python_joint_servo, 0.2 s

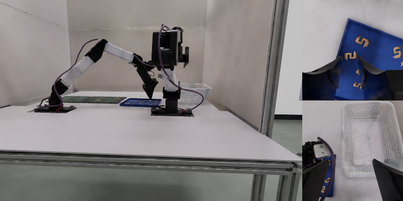R joints -11 34 47 -38 -6 -2, 233 -332 236, 90 -7 -43, -8 -100 0, 94. L joints -58 137 117 -40 9 15, 280 -176 37, 13 -50 -86, -97 -26 0, 36. Camera -890 -273 226, 98 8 -18, 8 -100 0
right.servo_j([-0.186, 0.594, 0.824, -0.666, -0.097, -0.038])
right.gripper.move(0.094)
left.servo_j([-1.019, 2.388, 2.041, -0.695, 0.149, 0.256])
left.gripper.move(0.036)

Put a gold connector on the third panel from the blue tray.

left.servo_j([-1.019, 2.403, 2.020, -0.670, 0.148, 0.257])
